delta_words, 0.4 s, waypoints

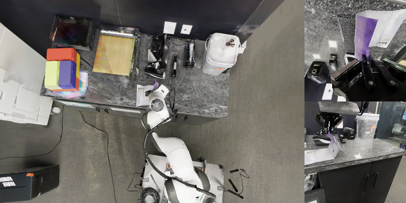R 32 1300 349, -3 88 47, -100 -1 -4, 8. Camera 1436, 1 98 20, 100 -1 0

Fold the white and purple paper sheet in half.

R left 70 down 16 away 9 tipaway 1 cw 1 close 8
